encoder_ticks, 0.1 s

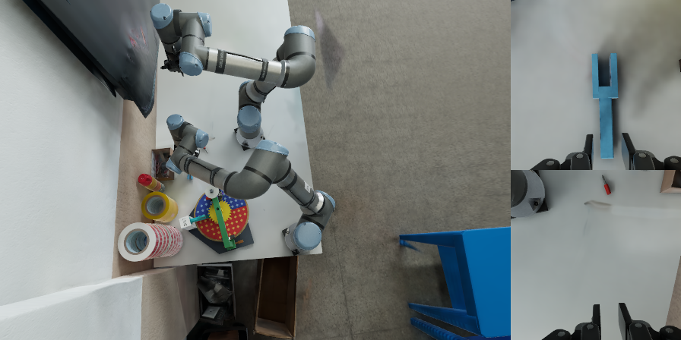R joints -116 -62 -101 -107 90 -105, 195 -546 390, 0 1 -100, 98 -19 0, 20. L joints -144 -133 -75 -72 105 -122, 359 -292 35, 12 28 -95, 92 -40 0, 29. Camera 219 244 1429, -11 -24 -96, -91 42 0
732,1339,898,836,3074,851,20,410,538,1200,1228,3241,660,29

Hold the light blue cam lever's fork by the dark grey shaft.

732,1339,898,836,3074,851,20,412,535,1193,1238,3241,661,29
